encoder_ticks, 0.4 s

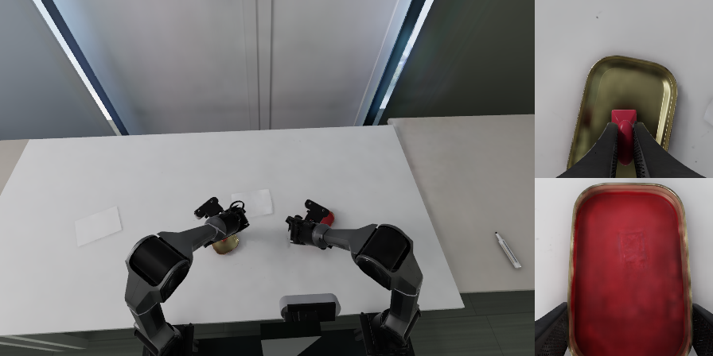R joints 48 110 -56 -40 45 115, 300 -137 22, 37 -31 -88, -61 -79 2, 81. L joints -41 104 -57 32 49 -105, 310 169 54, 30 30 -90, 68 -73 -2, 11. Camera -101 38 949, 56 -3 -83, -5 -100 0
2592,3296,1407,1589,2557,3360,81,1582,3235,1400,2417,2602,849,11

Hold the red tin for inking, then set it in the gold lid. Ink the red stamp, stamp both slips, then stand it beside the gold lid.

2592,3255,1409,1604,2568,3295,66,1580,3195,1374,2392,2652,909,0
